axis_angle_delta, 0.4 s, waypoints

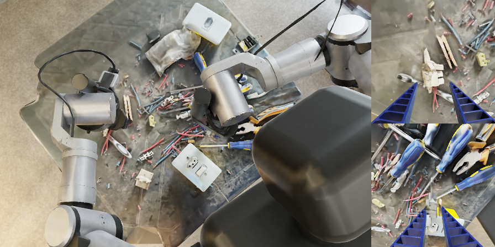R 254 -18 84, -2 5 -100, -90 -44 0, 27. L 434 186 54, 11 -13 -99, -76 -65 0, 59. Camera 119 148 1276, 16 -10 -98, -55 -84 0

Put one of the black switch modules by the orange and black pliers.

right position: -3.9 -3.3 -0.2; rotation: 0.00 0.01 1.00 31.3; gripper: 2.1
left position: 0.0 0.0 0.0; rotation: -0.40 -0.90 -0.14 0.1; gripper: 6.0
